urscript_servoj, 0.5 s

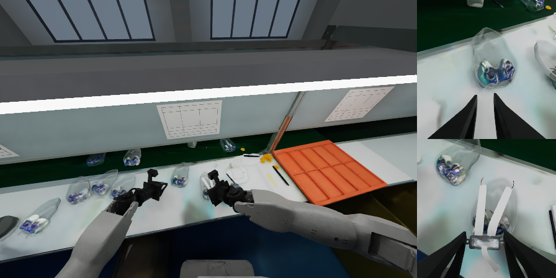R joints -35 -42 74 123 -82 -35 -51, 428 39 106, 51 41 -75, 58 -81 -5, 52. L joints -24 37 5 -117 38 42 12, 464 301 81, 67 -38 -63, -36 -92 18, 22. Torso joints -310. Base. Camera 158 60 728, 71 0 -70, 0 -100 0
servoj([-0.6124, -0.7253, 1.2976, 2.1380, -1.4343, -0.6128, -0.8825]) # right
rq_move(107) # right
servoj([-0.4219, 0.6456, 0.0851, -2.0489, 0.6620, 0.7306, 0.2029]) # left
rq_move(192) # left
set_torso([-0.310])
set_base([0.000, 0.000, 0.0000])

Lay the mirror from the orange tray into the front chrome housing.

servoj([-0.6124, -0.7253, 1.3060, 2.1352, -1.4263, -0.6073, -0.8731]) # right
rq_move(149) # right
servoj([-0.4255, 0.6639, 0.0771, -2.0520, 0.6840, 0.7185, 0.1807]) # left
rq_move(189) # left
